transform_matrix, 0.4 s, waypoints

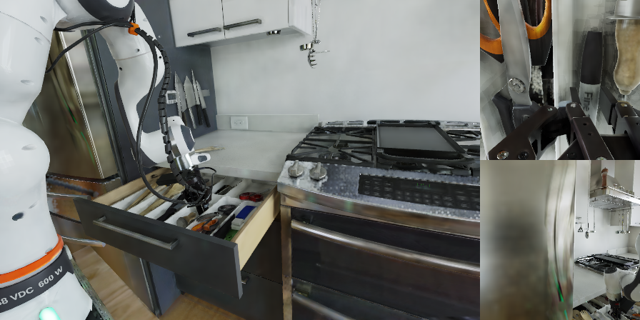R 467 113 -127, 5 -27 -96, -19 94 -28, 27. Camera 13 -510 312, 69 64 -32, 66 -75 -8
matrix: -0.981 -0.190 0.047 0.467 -0.195 0.942 -0.272 0.113 0.008 -0.275 -0.961 -0.127; gripper: 0.027

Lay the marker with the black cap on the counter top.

matrix: -0.981 -0.188 0.054 0.475 -0.195 0.947 -0.256 0.115 -0.003 -0.261 -0.965 -0.136; gripper: 0.000
